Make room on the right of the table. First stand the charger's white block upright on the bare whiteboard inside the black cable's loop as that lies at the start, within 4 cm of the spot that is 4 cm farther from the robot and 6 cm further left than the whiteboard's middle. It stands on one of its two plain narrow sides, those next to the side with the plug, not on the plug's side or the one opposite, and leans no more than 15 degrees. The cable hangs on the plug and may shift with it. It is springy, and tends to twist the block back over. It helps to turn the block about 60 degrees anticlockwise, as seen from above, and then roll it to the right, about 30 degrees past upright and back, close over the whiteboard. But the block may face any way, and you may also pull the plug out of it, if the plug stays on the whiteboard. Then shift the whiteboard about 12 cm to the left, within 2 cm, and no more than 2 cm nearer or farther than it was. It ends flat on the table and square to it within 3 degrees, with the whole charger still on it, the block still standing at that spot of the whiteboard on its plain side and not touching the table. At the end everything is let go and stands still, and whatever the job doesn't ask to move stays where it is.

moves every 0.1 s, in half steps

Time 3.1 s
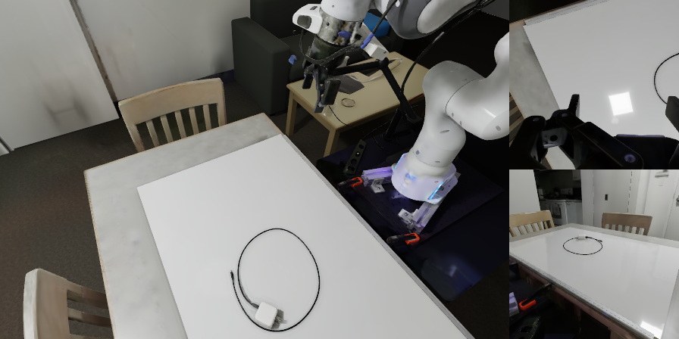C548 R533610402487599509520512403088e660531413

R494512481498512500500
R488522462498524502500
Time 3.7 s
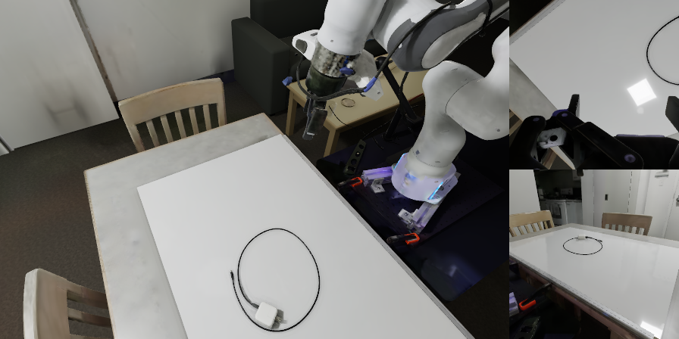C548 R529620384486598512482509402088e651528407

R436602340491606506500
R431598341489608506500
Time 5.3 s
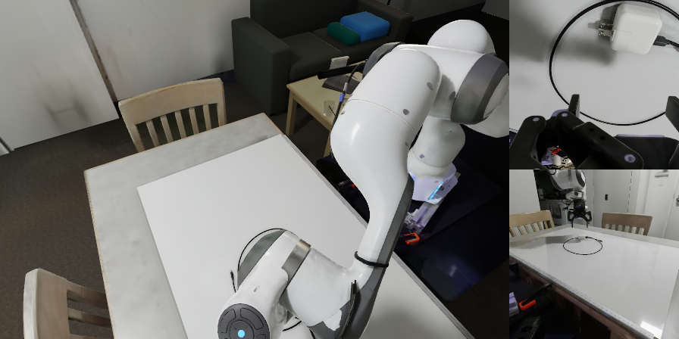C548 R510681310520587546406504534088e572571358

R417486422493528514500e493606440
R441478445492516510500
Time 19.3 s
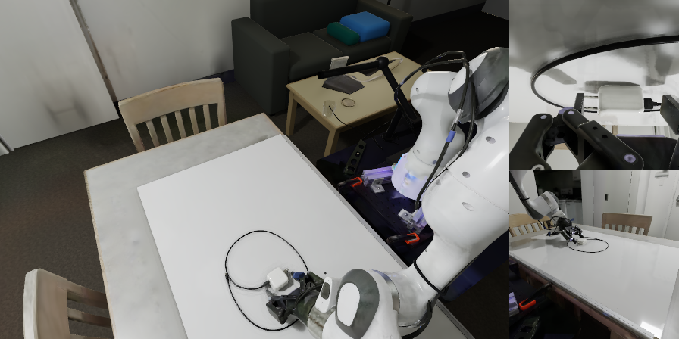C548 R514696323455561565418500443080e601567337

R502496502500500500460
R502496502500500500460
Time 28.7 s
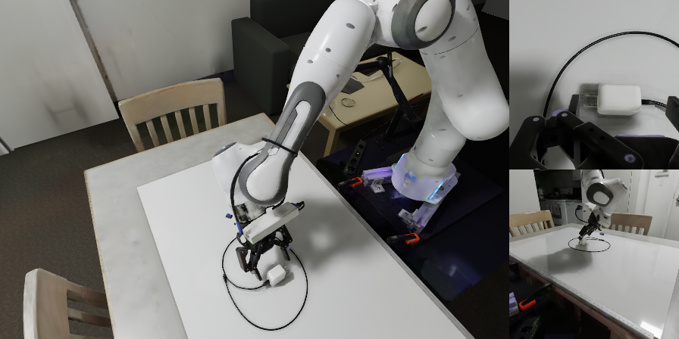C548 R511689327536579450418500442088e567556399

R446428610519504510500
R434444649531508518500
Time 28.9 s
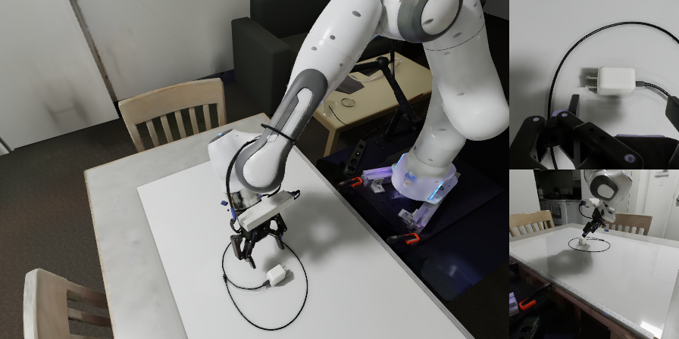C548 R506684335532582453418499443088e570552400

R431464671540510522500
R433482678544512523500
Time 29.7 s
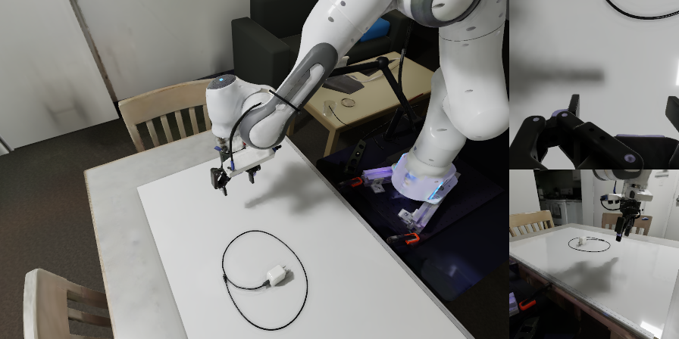C548 R486679386508599489413502450088e578544403

R423518662527508519500
R421530663515506511500
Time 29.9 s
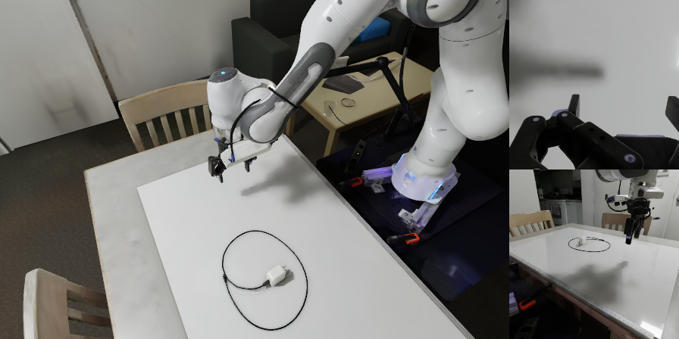C548 R482678402503600498412501453088e577545404

R409542665508504507500
R400554669e422584548
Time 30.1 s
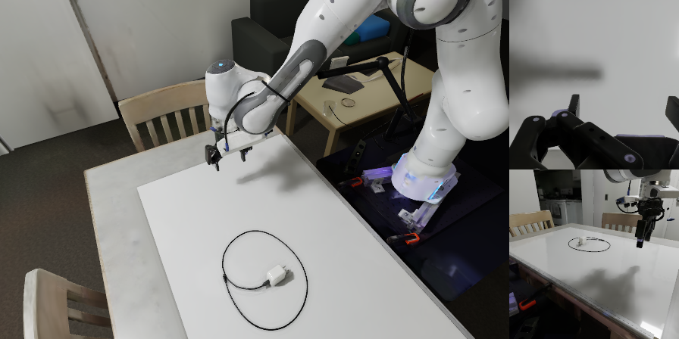C548 R477679414501600500411500454088e575547407

R396564672e416600555
R399572667
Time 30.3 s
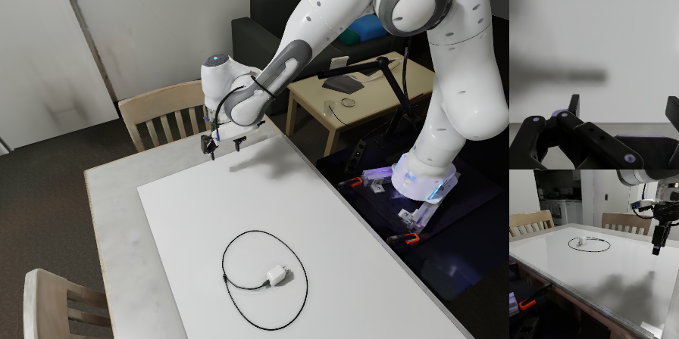C548 R473680425500600501411501455088e572550410

R397574658
R406578633
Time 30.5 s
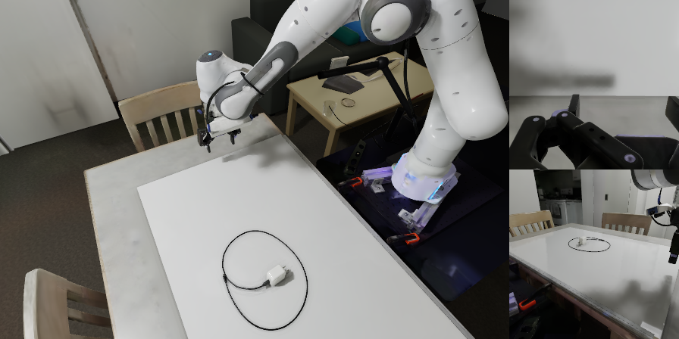C548 R467684440500600502411501454088e566558415

R414582611496496501500
R428584575496496501500
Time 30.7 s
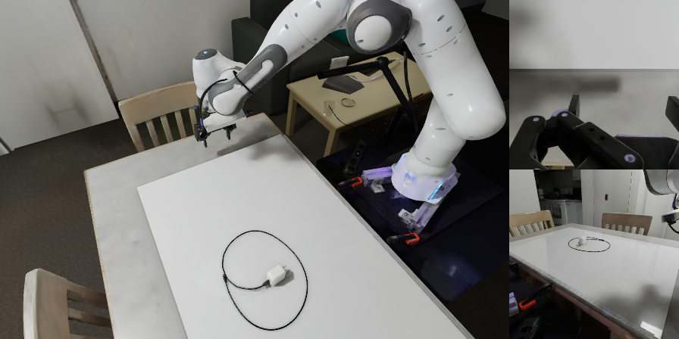C548 R463688450501600502411501454088e563565419

R438586546494496501500
R453576520
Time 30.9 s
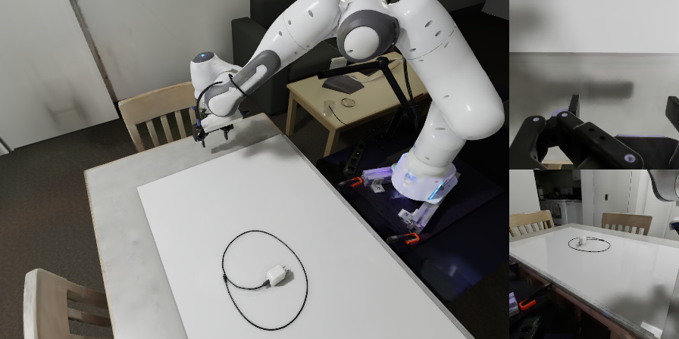C548 R460693454501600502411502454088e560570421

R462566506
R471548498
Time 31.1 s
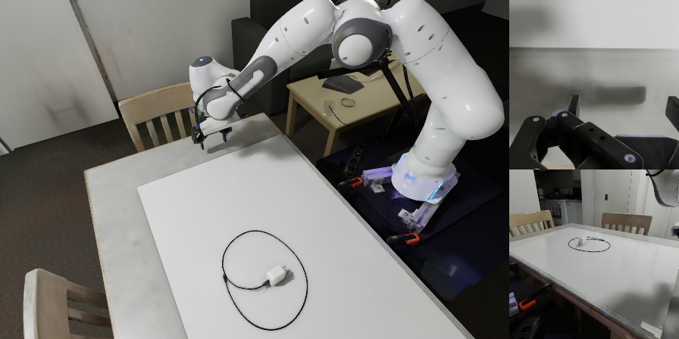C548 R459697454501600502412502453088e559574422

R477534497
R481524496
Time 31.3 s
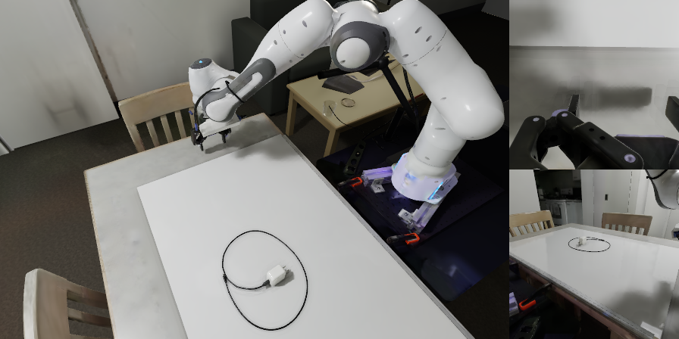C548 R458698454501600502412501453088e558575422

R483520496
R487518497
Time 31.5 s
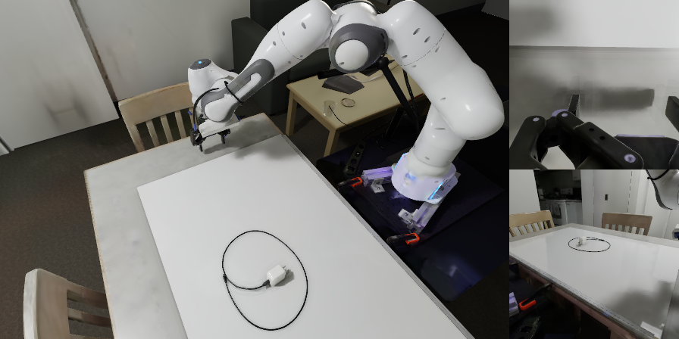C548 R457699454500600501412501453088e557576422

R489514498
R494508499
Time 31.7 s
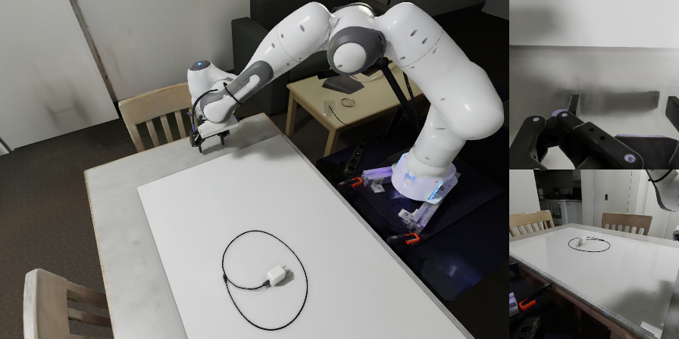C548 R456700454500600500412500453088e557578423

hold
hold
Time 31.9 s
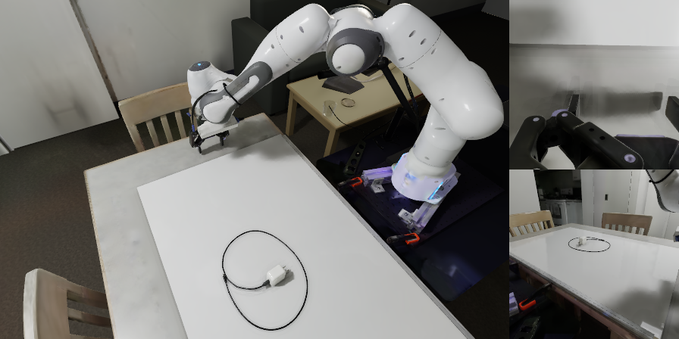C548 R456701454500600499412500453088e557579423

R502496500
R503496497
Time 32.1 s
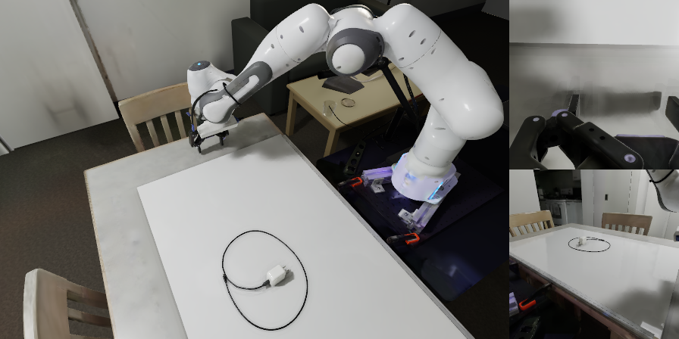C548 R455700454500600499412500453088e557579423

R504498499
R504498499
R504498499
R504498499
R504498499
R504498499
R508498492
R511498485
R516498478
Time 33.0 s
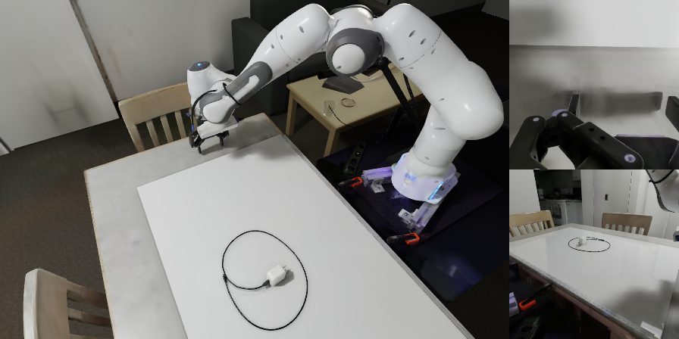C548 R456701453500600499412500453088e557579423

R517496474
R514494481
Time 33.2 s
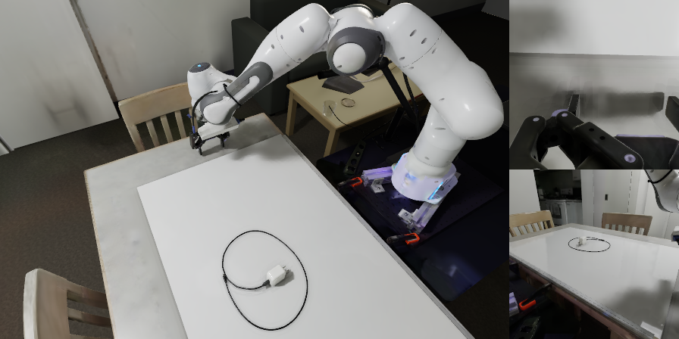C548 R457701452501600498412500452088e557578423

R510492488
R507492492
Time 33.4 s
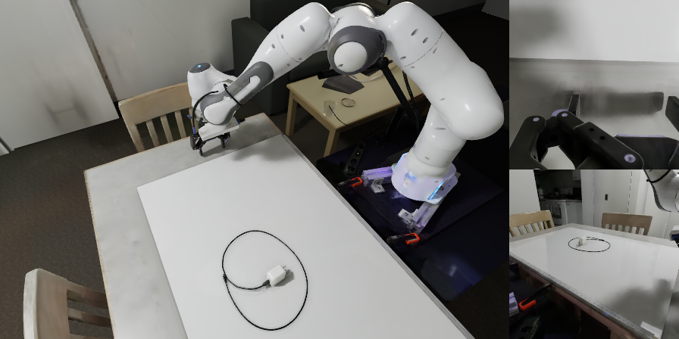C548 R457701451501600498412500452088e557577422

R503494497
R503496497
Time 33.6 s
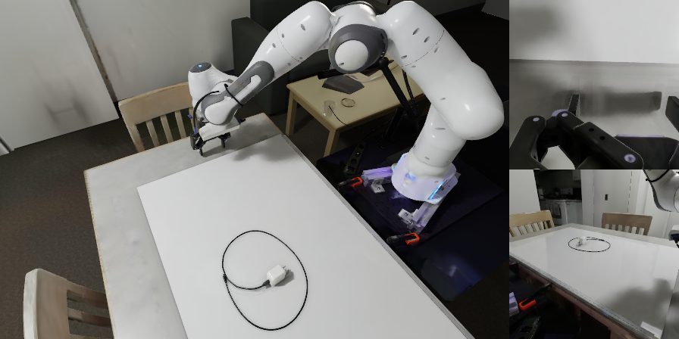C548 R458700450501600499412500452088e557576422

hold
hold
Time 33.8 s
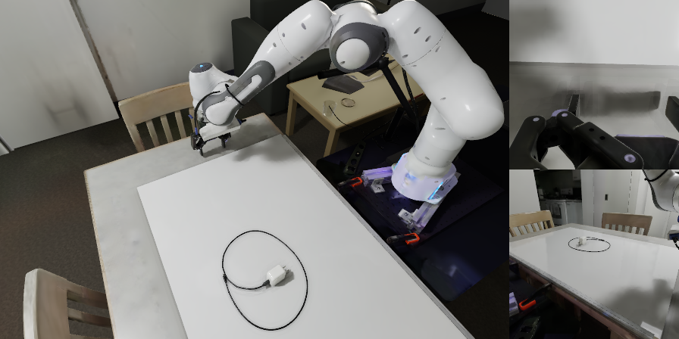C548 R458700450500600499412499452088e558576422

hold
R499500504
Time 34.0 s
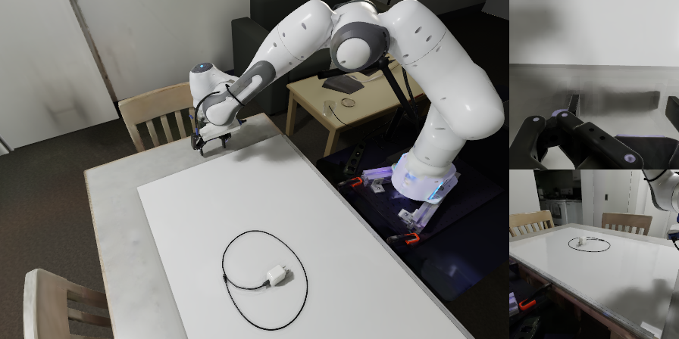C548 R458700450500600499412499453088e558575422

R499500504
R498502502
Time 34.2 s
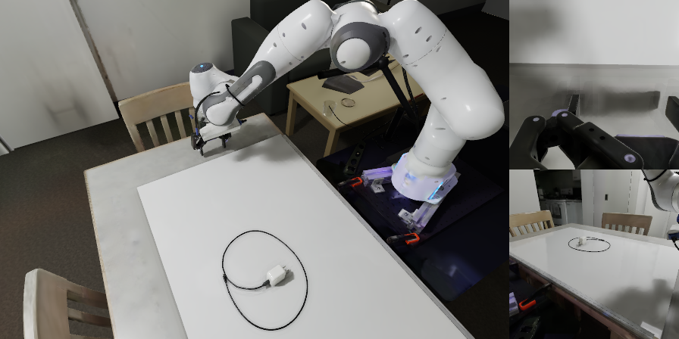C548 R458700450500600499412500453088e558575421

R498502502
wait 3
R499504496
R502508491
R504512489
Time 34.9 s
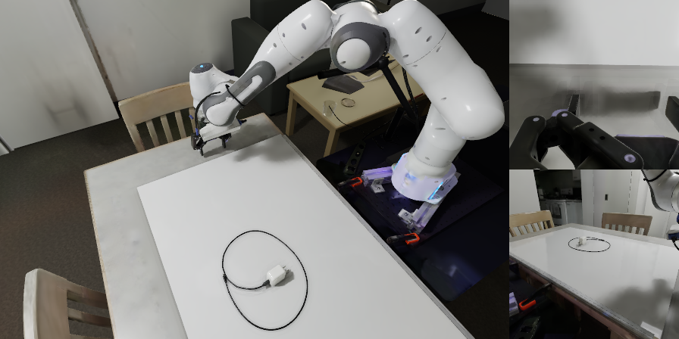C548 R458700450500600499412500453088e558575421

R507514486
R509514484
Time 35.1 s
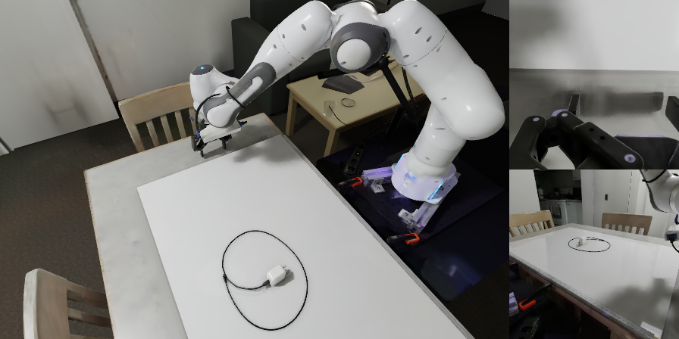C548 R459701449500600500412500453088e558575421

R509514484
R509512486
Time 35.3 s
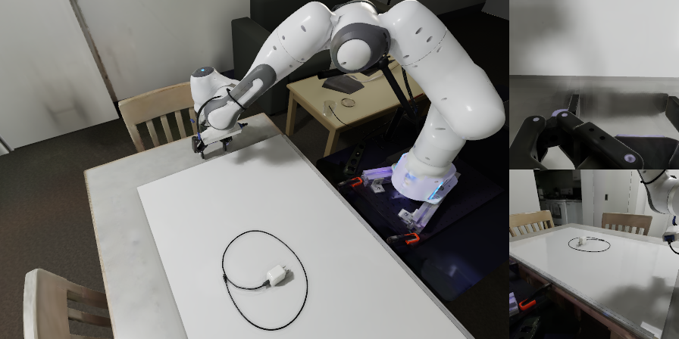C548 R459702448500600500412500453088e558575420

R509510486
R510508488
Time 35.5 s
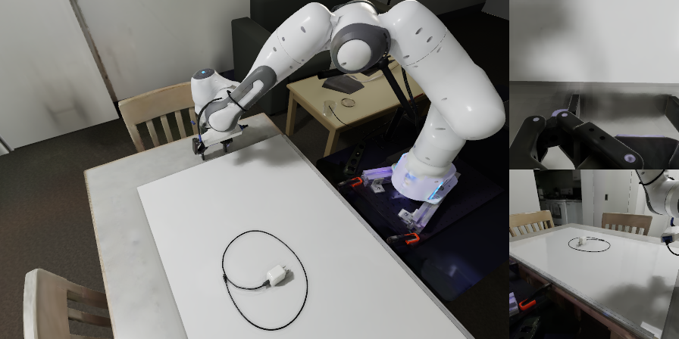C548 R459703447500600500412500453088e557575420

R510506488
R510506488
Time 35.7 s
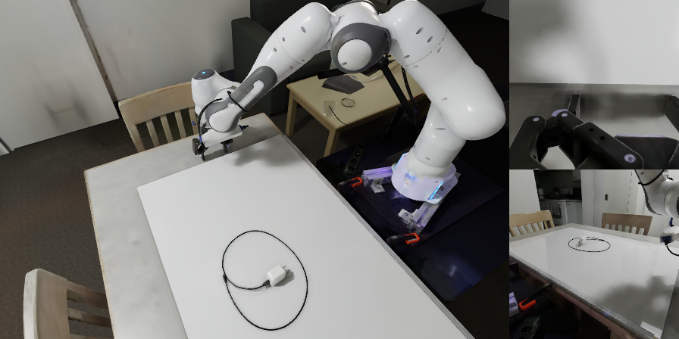C548 R459703446500600500412500453088e558575420

R511508485
R513508485
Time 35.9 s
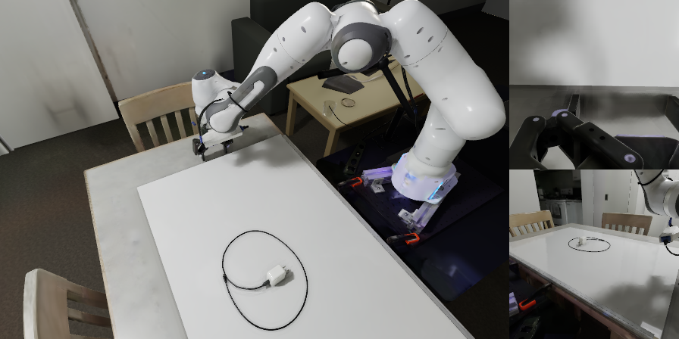C548 R460703446499600500412499453088e558575420

R515508482
R516508480
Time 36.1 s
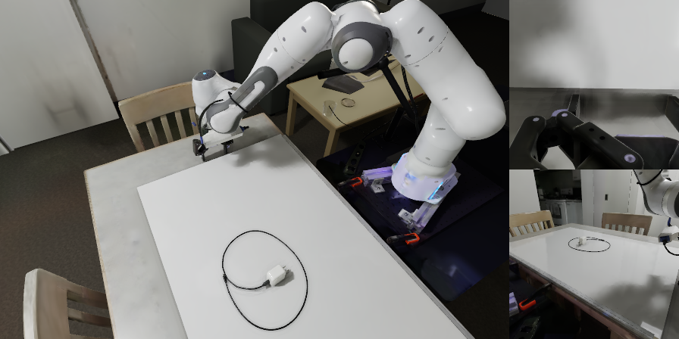C548 R460703445499600500412499453088e558574419

R518508478
R519508473
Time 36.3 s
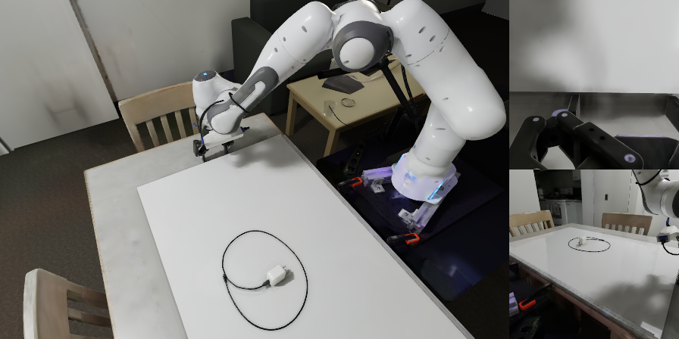C548 R460703444499600500412499453088e558573419

R520508471
R523508466
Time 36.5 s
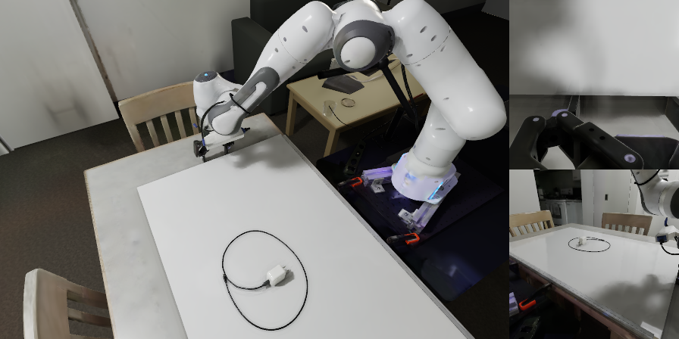C548 R461703444498600501412499453088e558573418

R528508459
R534508450
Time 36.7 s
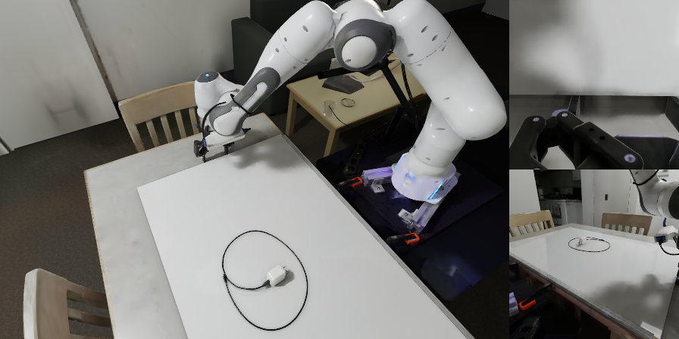C548 R461703444498600501412498452088e558572418

R538508440497502495500
R542508431496502493500
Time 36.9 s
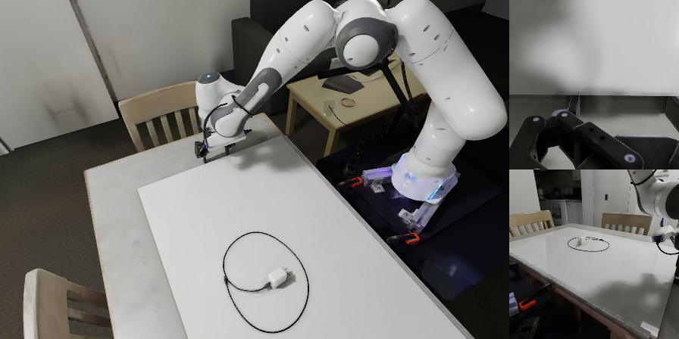C548 R462703442497600501412498452088e559571417

R545508427496502493500
R547508424496500493500
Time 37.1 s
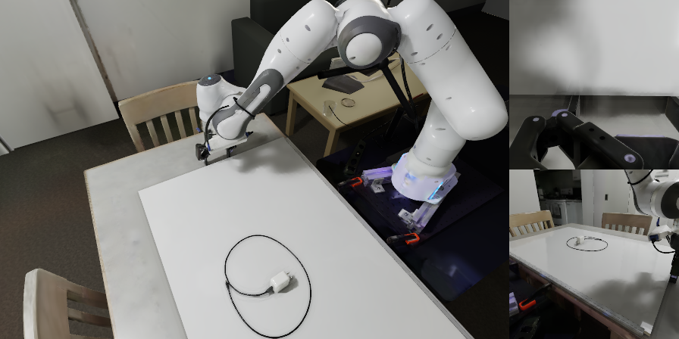C548 R463703439498600501412499453088e559570416

R547508422497500495500
R548508422497500495500
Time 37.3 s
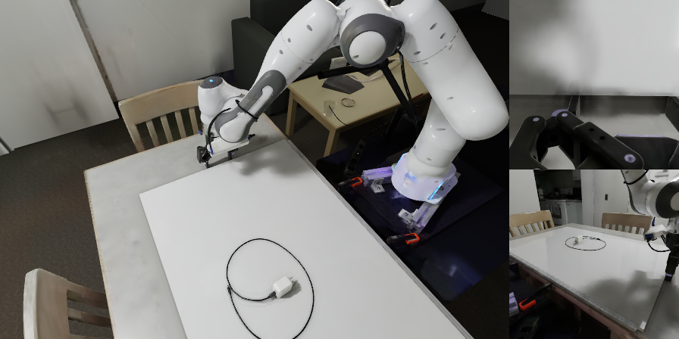C548 R465703435498600502412499453088e560568414

R550508421497500495500
R550508421497500495500
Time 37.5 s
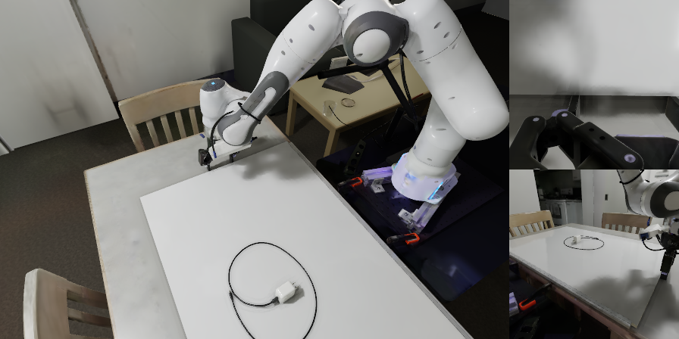C548 R466703432497600502412499453088e560566413

R550508421497500495500
R550508421496500493500
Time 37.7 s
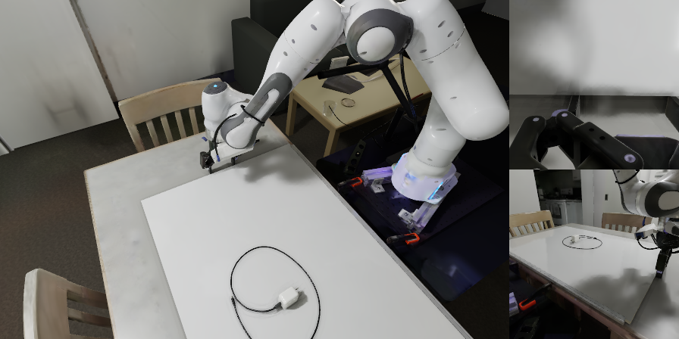C548 R468703429497600502412498453088e561565412

R550508421496500493500
R549508426497500495500
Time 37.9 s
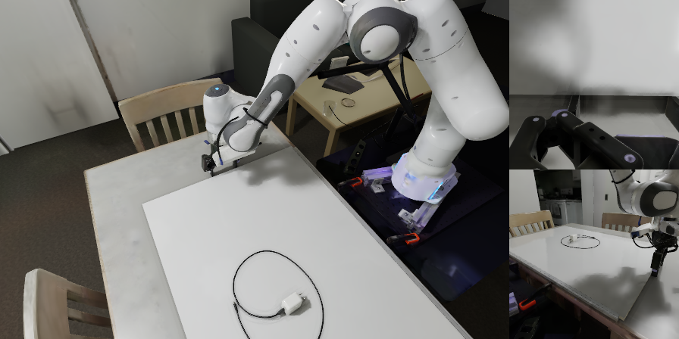C548 R470703425498600502412499453088e562563410

R548508428497500495500
R545508433497500495500
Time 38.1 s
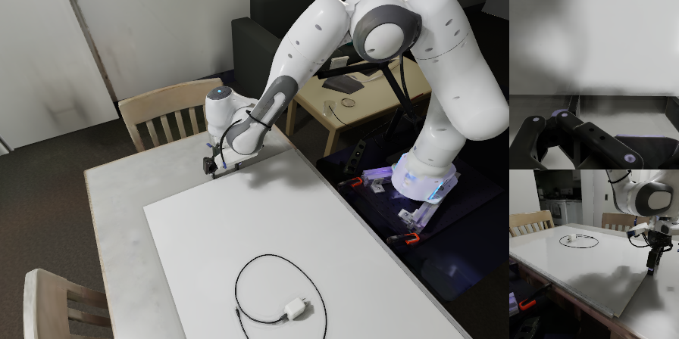C548 R472703422498600502412499453088e562562408

R542508438497500495500
R537508443497500495500
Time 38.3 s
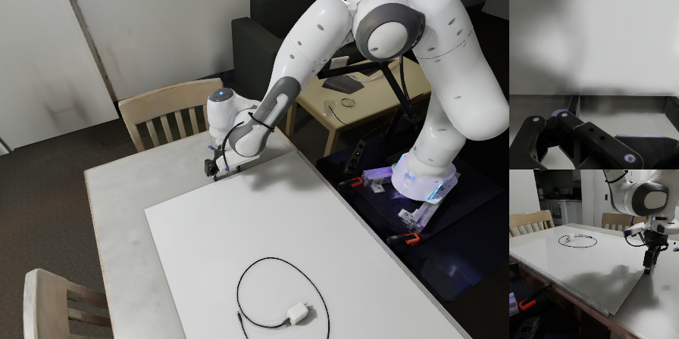C548 R473703420498600502412499453088e563561407

R534508448497500495500
R529508457497500495500
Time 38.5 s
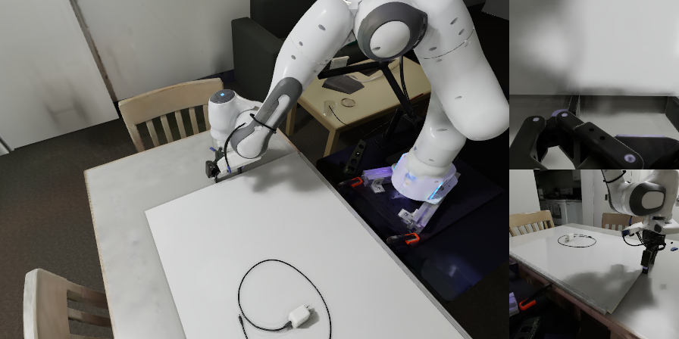C548 R474703419498600502412499453088e563561407

R526506461497500495500
R513500483497500495500
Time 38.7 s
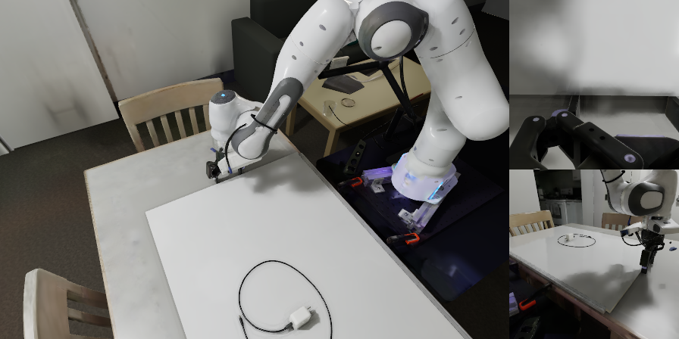C548 R475703418498600502412499453088e563560407

R503494503497500495500
R495470515497500495500
